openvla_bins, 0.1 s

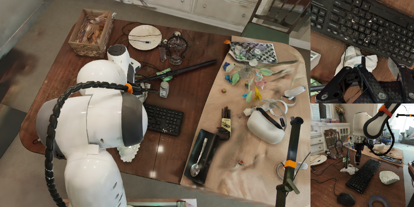R -140 -49 1091, 1 45 89, -99 11 -5, 50. Camera 1071, 0 -45 -89

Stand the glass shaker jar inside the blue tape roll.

163 115 125 128 135 141 143
